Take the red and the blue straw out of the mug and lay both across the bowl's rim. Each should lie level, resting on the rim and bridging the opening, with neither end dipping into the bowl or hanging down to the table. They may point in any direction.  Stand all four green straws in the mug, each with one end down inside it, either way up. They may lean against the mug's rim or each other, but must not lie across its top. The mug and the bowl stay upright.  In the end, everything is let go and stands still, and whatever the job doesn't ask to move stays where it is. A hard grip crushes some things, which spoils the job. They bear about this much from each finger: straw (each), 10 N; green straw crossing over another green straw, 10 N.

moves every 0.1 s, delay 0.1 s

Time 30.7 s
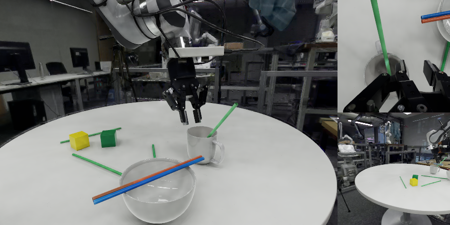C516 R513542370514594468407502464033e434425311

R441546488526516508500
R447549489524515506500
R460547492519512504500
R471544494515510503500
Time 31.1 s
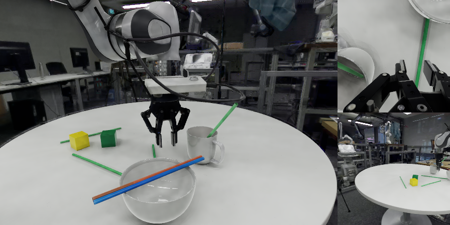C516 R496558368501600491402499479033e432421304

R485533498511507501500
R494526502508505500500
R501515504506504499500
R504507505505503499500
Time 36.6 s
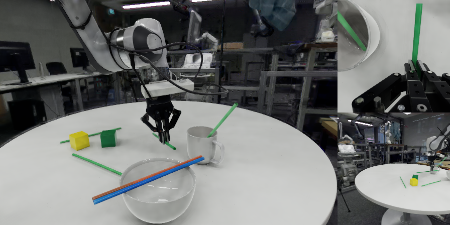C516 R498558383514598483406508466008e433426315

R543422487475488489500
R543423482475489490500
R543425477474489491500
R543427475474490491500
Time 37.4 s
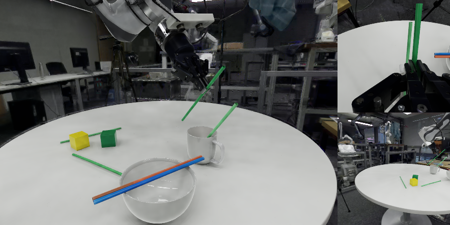C516 R527517372545570444418508444008e429427321

R531482483482496497500
R523493489487497499500
R511497494492498501500
R503496497495499502500
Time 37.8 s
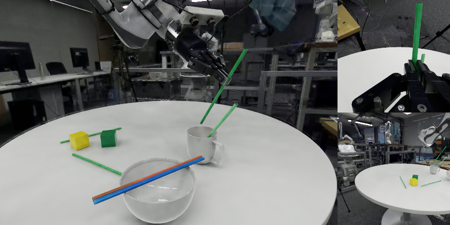C516 R537512367552556436421504439008e431431324

R498494498497500503500
R496492498498500503500
R496492497498500503500
R495493496498500503500
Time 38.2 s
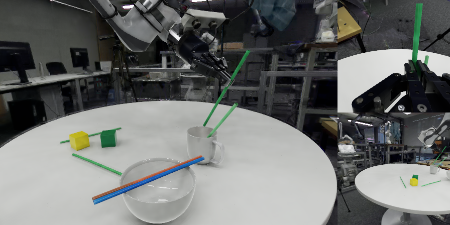C516 R539513367553555435421503439008e432433325

R495494497499500503500
R496496498
R496498498
R495499499
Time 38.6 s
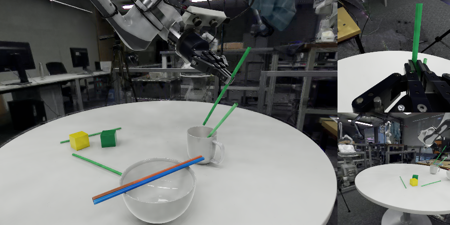C516 R539511367552554434421501438008e432433325

R496499499
R496500499
R497500499
R498501499
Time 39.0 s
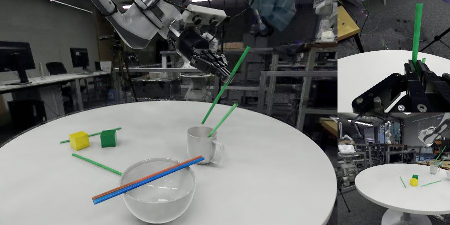C516 R538511367551555434421500439008e431433325

R498501498
R498502498
R499501498
R499501499
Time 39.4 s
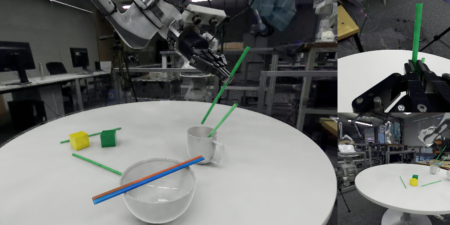C516 R538511367551555434421500439008e431432325

hold
hold
hold
hold
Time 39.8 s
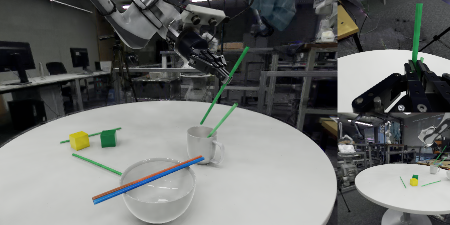C516 R537511367551555434421500439008e431432325

hold
R501507501
R501513502
R501525504
R501536506
R503545509
R504547510
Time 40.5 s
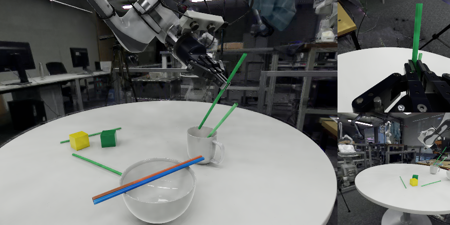C516 R536516366550556434421499439008e432433325

R506538510
R507532510
R507526510
R508522511501499497500
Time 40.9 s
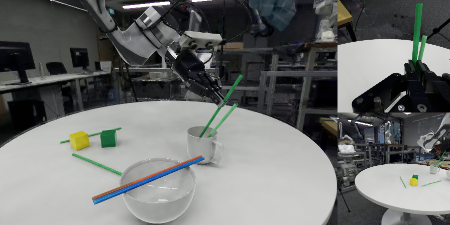C516 R535527367549556434420498439008e434437327

R508520511500499497500
R509518511500499497500
R509516511500499497500
R510514512501498496500
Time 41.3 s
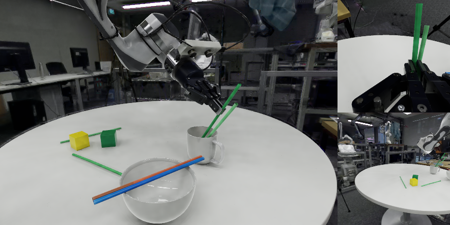C516 R534532367549556433420498440008e435439328

R511513512501498496500
R510513512500498496500
R510512511500499497500
R510509511500499497500
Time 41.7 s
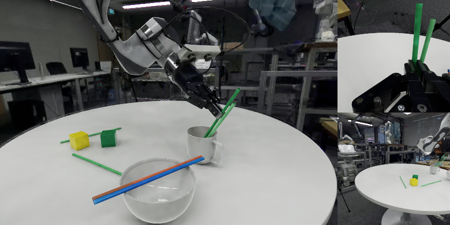C516 R534535367549556434420498440008e435440329

R511507511500499497500
R511505511500499497516
R510505510500499497516
R510504510500499497514
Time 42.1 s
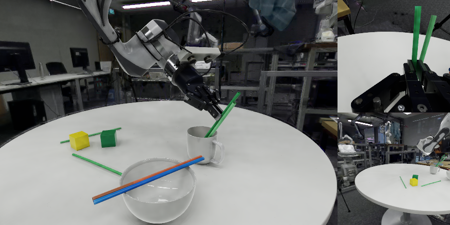C516 R534536367549556434420498440014e436441330

R509504509500499497505
R507503506
R505502503
R503500500
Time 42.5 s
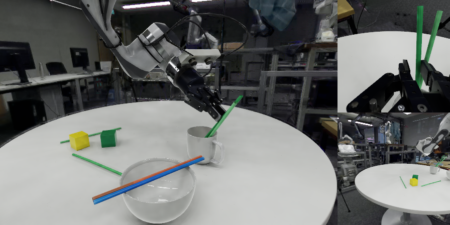C516 R536537370551555434421500439024e436443331

hold
R500498499
R499498499
R498499499
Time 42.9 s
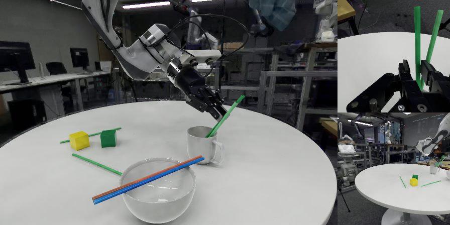C516 R537537370551555434421501439024e436444332

R498499499
R498499499
R498499499
R498499499
R498499498
R498499498
R498499498
R498499498
R498499498
R498499498
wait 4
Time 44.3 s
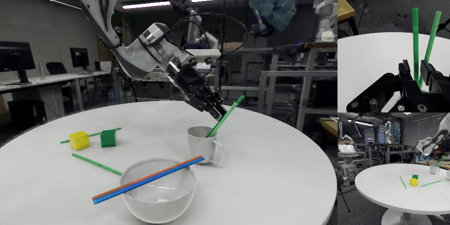C516 R536536370551555434421500439024e436443331

hold
hold
R498498503501498502510
R496494505501496504510
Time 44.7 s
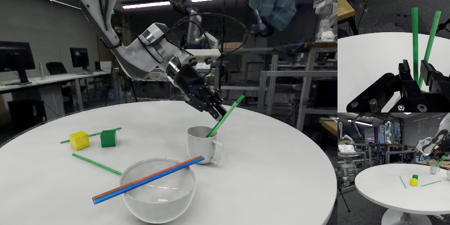C516 R536537370551555434421500439025e436443331

R486492512501490508507
R476490518501486512500
R460493527501481516500
R449495533502477520500
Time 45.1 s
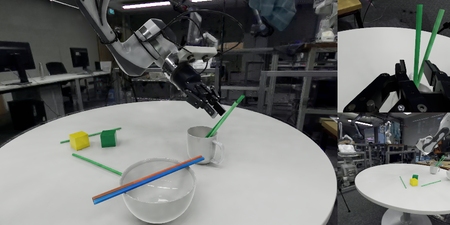C516 R533535374554559440427497431033e434439330

R440501536502475522500
R437504536502475523500
R436508535502475522500
R436510536502475522500
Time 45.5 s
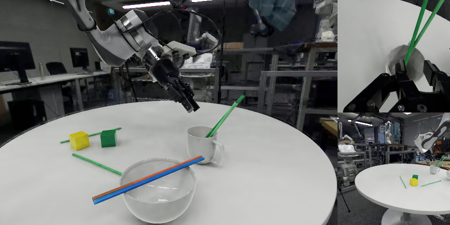C516 R516536387554571455448487416033e428431326

R437512536502475522500
R438513537501475521500
R439514538501475521500
R439515540502476521500
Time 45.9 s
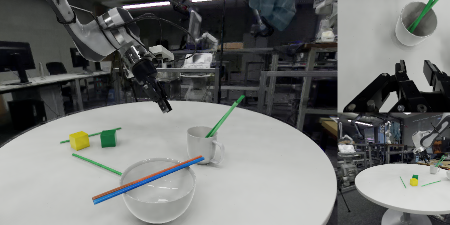C516 R497540399548582470474481405033e425427323

R439516541502476520500
R440516541502476520500
R440517542502477520500
R440519544502477520500
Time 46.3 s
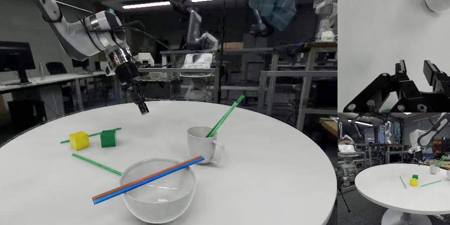C516 R477545411537591482501480402033e423426324

R441523546502477520500
R441526548502477520500
R442528550502478520500
R444529553503479520500
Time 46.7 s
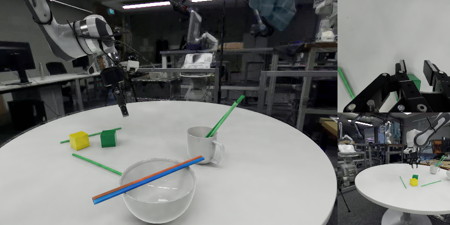C516 R457550422524596491527484405033e424429326

R446532554503480520500
R447535554503480520500
R455538549502483518500
R462539544502486515500
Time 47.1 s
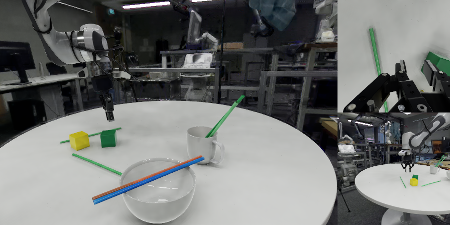C516 R439558434510599496548492412033e427436332

R476534535501490512500
R487529528501493509500
R496518521501496507500
R501510517501498505500
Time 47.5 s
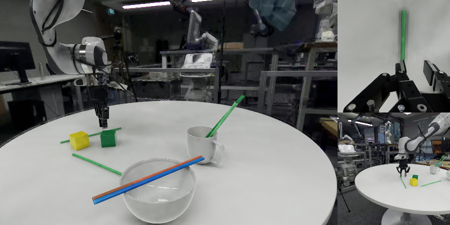C516 R430568440501600497557497418033e429444338

R503504515501499504500
R503501514501499503500
R502501512501499503500
R502502511501500503500
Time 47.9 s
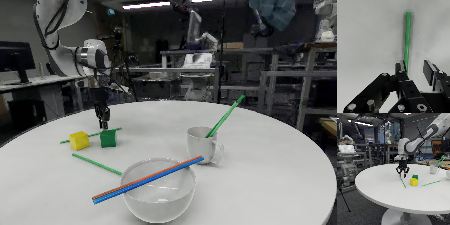C516 R430569441500600497558498418033e430447339

R502502510
R502502507
R502501504
hold
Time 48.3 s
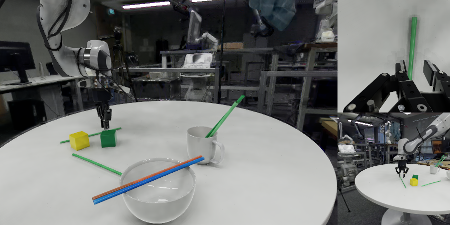C516 R430570444498600499558500418033e431449339

R500498499
R500498497
R500498497
R500498497
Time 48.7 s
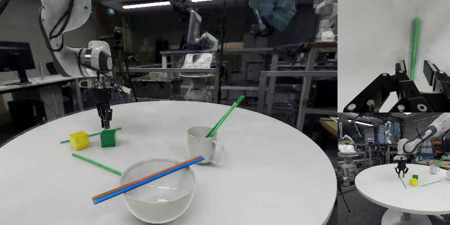C516 R430570445497600499558501418033e431450340

R501498497
R501498498
R501498498
R501498498
R501498498
R501498498
R501498498
R501499498
R500499498
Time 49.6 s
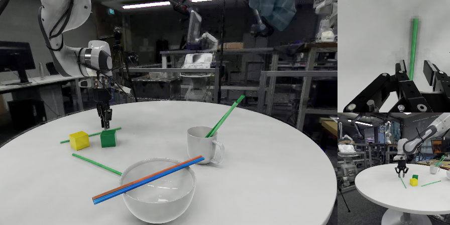C516 R430570444497600498558500418033e431449340

hold
R500500498
R500501498
R500501498
R499503498
R499505499
R500508499
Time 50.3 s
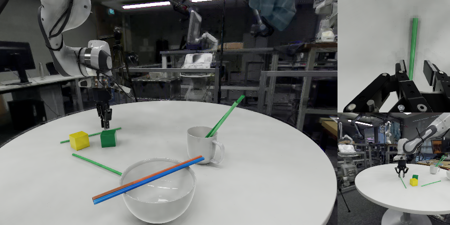C516 R430570444497600498558500418033e431449340

R500510500
R500512501
R500513503
R500514505
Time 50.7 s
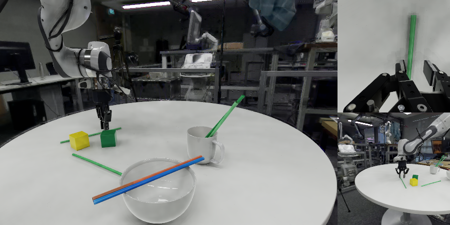C516 R430571442497600497558499419033e431449340

R499515507
R499513508
R499512509
R499510510502500500474
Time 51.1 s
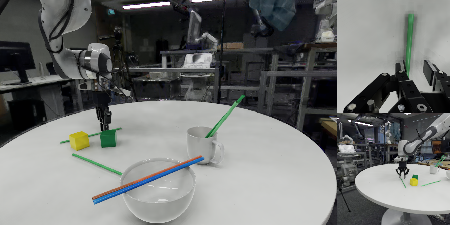C516 R430573441497600496558498419033e431450340

R499509511503500499474
R499509511503500499477
R499509511503500499486
R500508510
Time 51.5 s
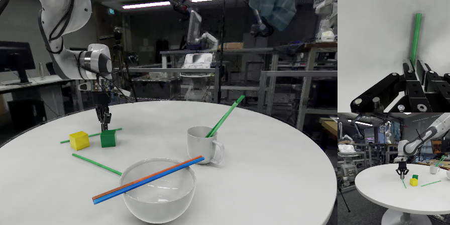C516 R430573442497600496558499419010e431450340

R501507508
R501507506
R501506504
R501506503
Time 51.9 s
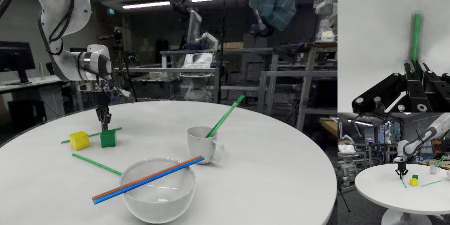C516 R430574443498600498558499419008e431451341

R501505502
R501505502
R501505501
R500504501
R500504501
R500504501
R500504501
R500504501
R500504501
R500504501
R500504501
R501497500
R502491500499502499500
R508477496499506497500
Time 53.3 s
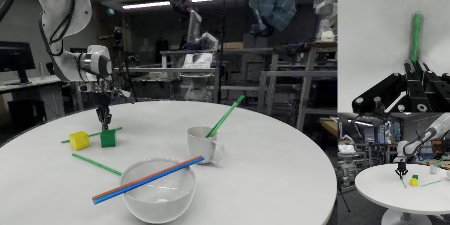C516 R430574444498600498558500419008e431451341

R513463491498510494500
R525448480496515490500
R535436468494520486500
R543432456493524483500
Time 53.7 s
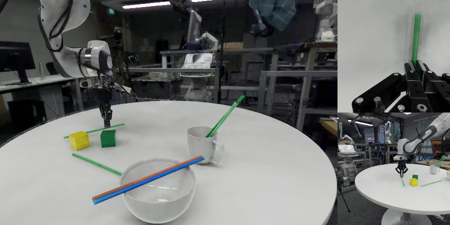C516 R434568444502600498549498413008e429448339

R546433447492526481500
R548437441492527480500
R549442438492527480500
R550446437492527480500
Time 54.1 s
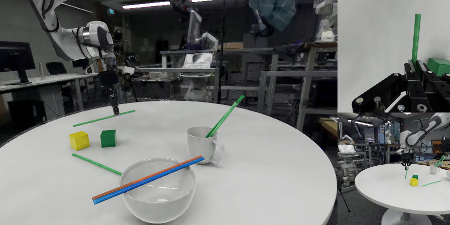C516 R450550434519598490520486403008e424435333

R550449437492527480500
R550451437492527480500
R549453438492527480500
R549454438492527480500
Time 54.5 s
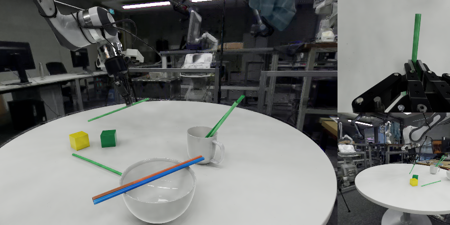C516 R465539422531593479493480402008e421429328

R548456438493526481500
R549457438493526481500
R549457439493525482500
R550458440493525482500
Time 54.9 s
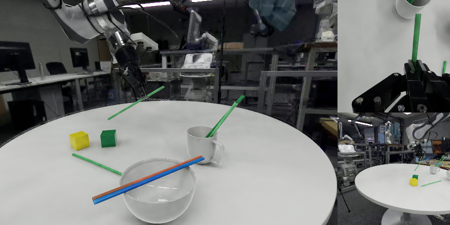C516 R482529406540585465464480409008e420426325

R550459442493525482500
R550460443493525483500
R551462444493524483500
R551464444493524483500
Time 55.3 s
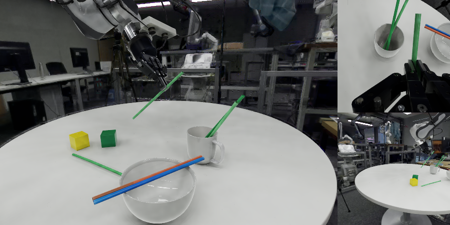C516 R502517388545573449437485424008e421425323

R552468445494523484500
R553474446494523485500
R554479446494522486500
R549486452494519488500
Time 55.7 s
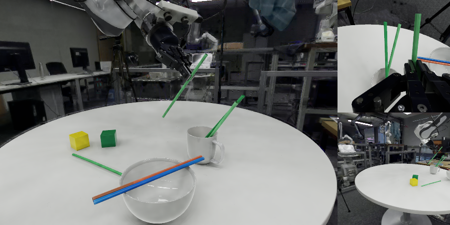C516 R517510375545564438422494438008e424426323

R544493457495516491500
R531498468496512494500
R521501476497509496500
R509499485497507498500
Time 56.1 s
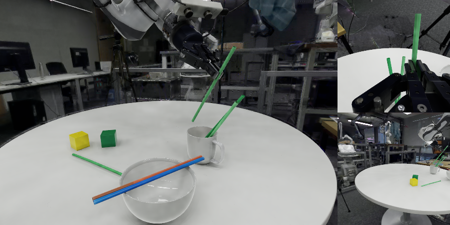C516 R531508363542558430414501449008e429430324

R502497490498505500500
R497496493498504501500
R496495493498503501500
R495495492498503501500
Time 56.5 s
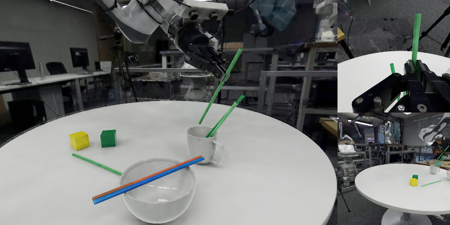C516 R534509362541557429413502451008e431432325

R495496492498503501500
R496497494498503501500
R497498496
R498499499
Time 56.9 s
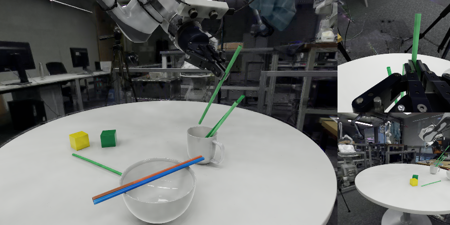C516 R533508360540556427412501453008e431432325

R500501500
hold
hold
hold
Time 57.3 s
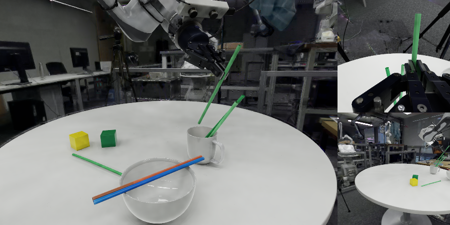C516 R532508360539556427411500454008e431432325

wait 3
R499506500
R498512501
R497525502
R496535504
